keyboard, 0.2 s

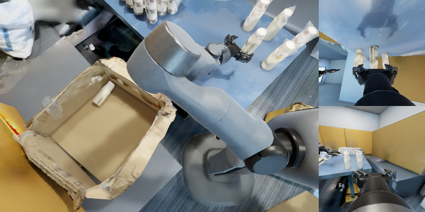R 907 648 337, -40 25 88, 91 -2 42, 103. L 390 672 486, 76 40 51, -56 0 83, 102. Camera 1091, 0 96 28, 100 0 0

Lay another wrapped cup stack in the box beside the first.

L> d17 f17 w11 x6
